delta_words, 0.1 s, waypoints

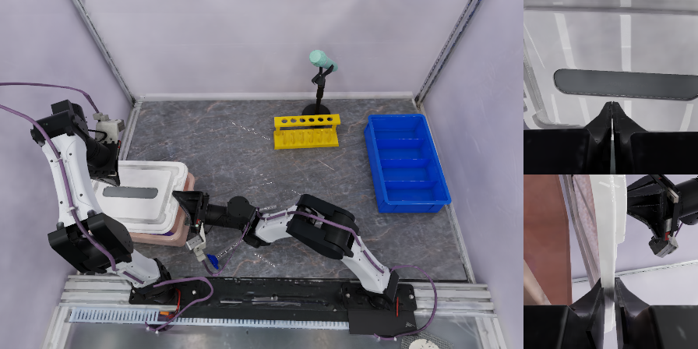R -262 775 377, -98 -19 9, 19 -98 -2, 9. L -416 733 411, 6 97 23, 100 -5 -8, 0. Camera 967, -3 87 50, 100 4 0

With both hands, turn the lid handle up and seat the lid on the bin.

R right 12 down 19 near 2 tipnear 1 tipright 2 close 9 L left 12 down 28 near 2 tipnear 11 cw 2 tipleft 3 open 1
